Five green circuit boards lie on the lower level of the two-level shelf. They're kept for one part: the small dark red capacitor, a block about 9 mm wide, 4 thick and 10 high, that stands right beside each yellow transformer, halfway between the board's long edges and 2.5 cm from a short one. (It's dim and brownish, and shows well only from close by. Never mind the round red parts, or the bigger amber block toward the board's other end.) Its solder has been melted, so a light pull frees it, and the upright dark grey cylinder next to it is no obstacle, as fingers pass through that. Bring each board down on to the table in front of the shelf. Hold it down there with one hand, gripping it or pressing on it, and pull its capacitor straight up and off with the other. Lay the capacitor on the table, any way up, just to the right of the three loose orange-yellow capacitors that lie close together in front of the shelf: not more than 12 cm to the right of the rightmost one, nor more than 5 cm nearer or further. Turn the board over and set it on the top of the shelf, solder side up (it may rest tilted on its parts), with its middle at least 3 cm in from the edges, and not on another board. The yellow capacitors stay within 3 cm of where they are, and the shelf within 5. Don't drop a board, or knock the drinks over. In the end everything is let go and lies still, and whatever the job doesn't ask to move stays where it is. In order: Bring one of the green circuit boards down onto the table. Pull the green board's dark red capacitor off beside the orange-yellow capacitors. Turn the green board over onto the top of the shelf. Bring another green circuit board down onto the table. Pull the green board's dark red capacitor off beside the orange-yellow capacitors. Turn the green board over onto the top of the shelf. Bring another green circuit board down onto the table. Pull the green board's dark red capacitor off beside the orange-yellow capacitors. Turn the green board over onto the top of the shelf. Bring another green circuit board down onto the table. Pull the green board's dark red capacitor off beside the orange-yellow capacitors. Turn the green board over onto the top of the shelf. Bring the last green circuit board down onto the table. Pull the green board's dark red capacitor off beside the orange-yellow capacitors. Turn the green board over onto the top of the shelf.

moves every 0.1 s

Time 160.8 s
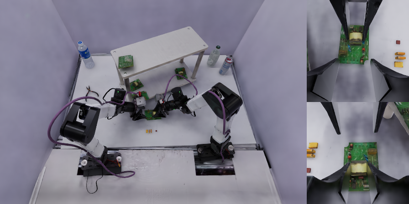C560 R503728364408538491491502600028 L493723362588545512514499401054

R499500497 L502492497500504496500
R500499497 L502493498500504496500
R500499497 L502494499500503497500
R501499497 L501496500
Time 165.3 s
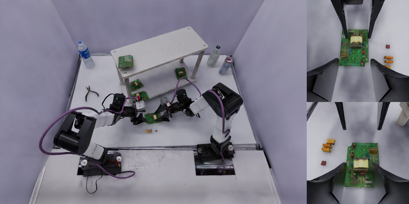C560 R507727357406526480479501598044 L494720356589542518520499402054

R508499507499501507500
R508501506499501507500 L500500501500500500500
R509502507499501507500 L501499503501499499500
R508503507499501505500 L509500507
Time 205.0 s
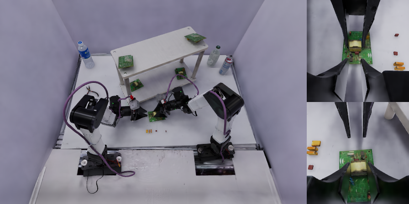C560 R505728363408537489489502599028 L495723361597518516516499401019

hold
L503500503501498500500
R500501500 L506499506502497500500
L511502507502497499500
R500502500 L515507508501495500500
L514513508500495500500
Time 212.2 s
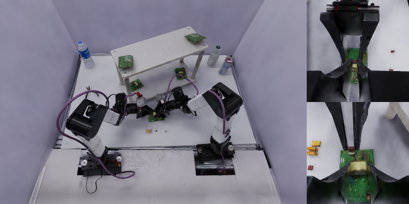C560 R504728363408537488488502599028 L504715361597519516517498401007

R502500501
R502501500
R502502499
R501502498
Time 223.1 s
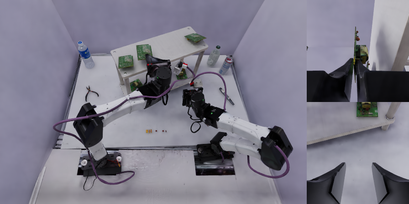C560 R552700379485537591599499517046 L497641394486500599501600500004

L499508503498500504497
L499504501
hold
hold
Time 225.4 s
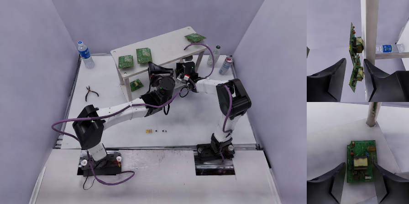C560 R549707430489540591599499512046 L501649384489503599496600496030

R493495503503496501500 L503536447482510483500
R494497502502496501500 L500555454472515474500
R494497502502496501500 L501568463463522466508
R494497502502496501500 L505575467458527461508
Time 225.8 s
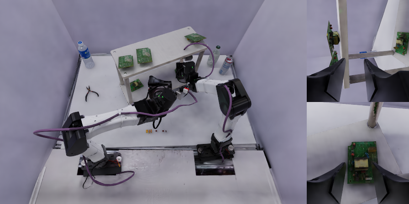C560 R548707430488540591599500513046 L503658372505521598511597479032

R495497502503497501500 L510579467456531460510
R496497501502498501500 L513576468456533459505
R498498501 L515569467458535458508
L518561465460537457505
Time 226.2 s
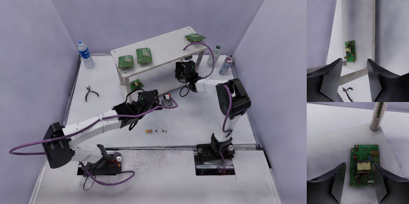C560 R547706431485538591599500516046 L498686364544553573530568433044

R500502499 L519551466463537456508
R501502499 L520544468466538455505
R501502499 L515545473468535458507
R501502499 L509546477470532462500
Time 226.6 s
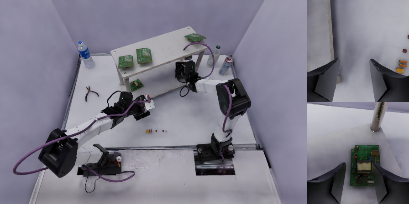C560 R547706431485537592599500516046 L495709359576553539529526408052

R501502499 L504542483475522472500
R501502499 L500535488480513482500
R501502499 L505511491490508487500
R501502499 L508497496497506491500
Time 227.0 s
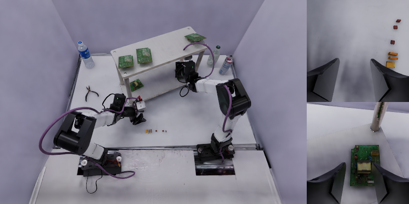C560 R547706431485537592599500516046 L492723357586547520523501403053

R501502499 L508492496499504493500
R501502499 L506493496499503495500
R501502499 L505495496498503496500
R501502499 L504496496498502497500
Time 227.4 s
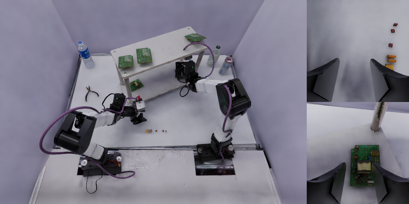C560 R547706431485537592599500516046 L494721356588543519520501402053

R501502499 L503498496498502498500
R501502499 L502499498
R501502499
R501502499
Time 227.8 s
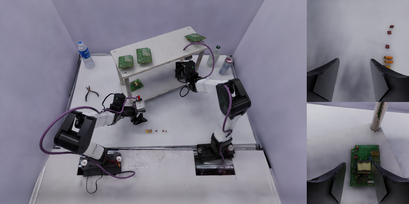C560 R547706431485537592599500516046 L494721356589542517519499402053

R501502499
R501502499
R501502499
R502501499500499500500
R503501500
R506502502
R506502505502498500500
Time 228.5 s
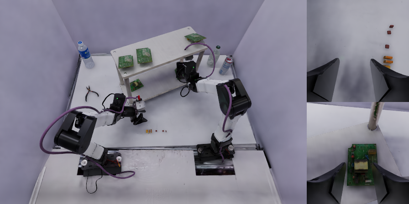C560 R549707431486538591599500515046 L494721356589542517519499402053

R503509507502498500500
R499516508502498500500
R496517506
R495513504501497500500
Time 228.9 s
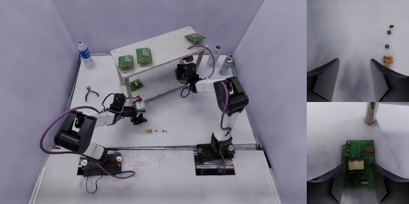C560 R551714432487541591599500514046 L494721356589542517519499402053

R495502504503498501500
R495494505504498501500
R495491504504498501500
R496492504503498501500
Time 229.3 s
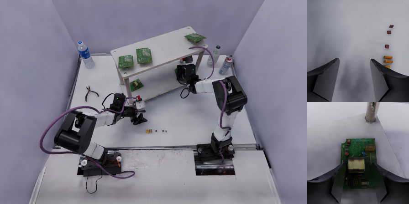C560 R550715432487540591599500514046 L494721355589542517519499402053

R496493503503498501500
R496493503503498501500
R496493503503498501500
R497495502
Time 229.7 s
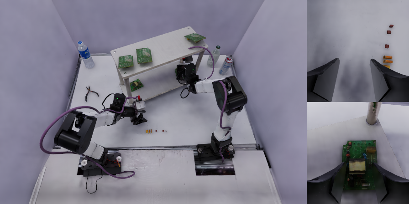C560 R550714433486539591599500515046 L494721355589542517519498402053

R498497501
R499498501
hold
hold
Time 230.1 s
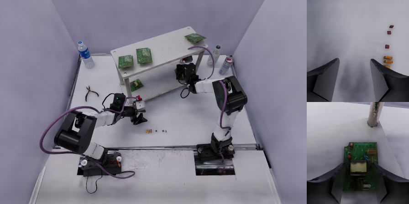C560 R549713433485538591599500516046 L494721356589542517519499402053

hold
R500500500500500500467
R500500500500500500467
R500500500500500500475
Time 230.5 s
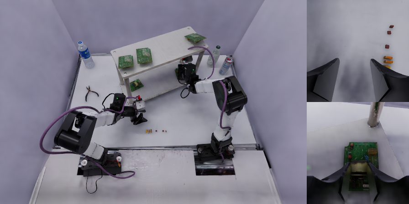C560 R549713433485538591599500516028 L494721356589542517519499402053

R501500500500500500485
R501500500500500500485
R501500500500500500485
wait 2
R500500499
R500501499499500500490
R500499498498500499490
R501497497
R501489497
R501482496498501499490
R500477486499501500490
R499473477
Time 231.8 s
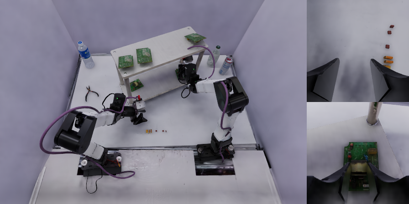C560 R550712431485540590599500516028 L494721356589542517519499402053

R493474461502496501490
R490480447502491501490
R483489431501480501490
R479492425501470501490
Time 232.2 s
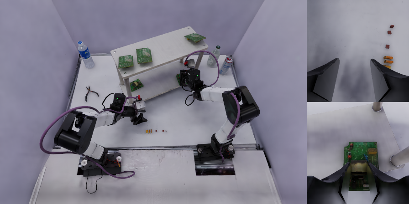C560 R550710415477541588597500525028 L494721356589542517519499402053

R477490422502462502490
R473488422504457502490
R463492427505451502490
R457500430505447502490
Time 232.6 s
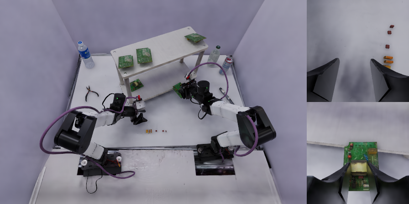C560 R544707393445537574580500560028 L494721356589542517519499402053

R449511434503443501490
R445518433502440501490
R444519434502439501490
R443523433501438501490
